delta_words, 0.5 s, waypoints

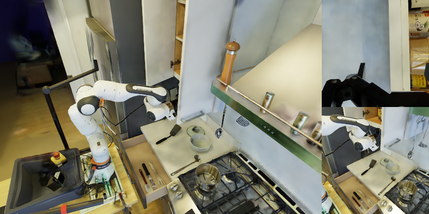R 172 781 1152, 68 14 72, 15 -99 4, 88. Camera 1290, 0 59 81, 100 0 0

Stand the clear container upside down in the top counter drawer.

R right 62 up 78 away 34 tipaway 5 cw 10 tipright 13 close 1
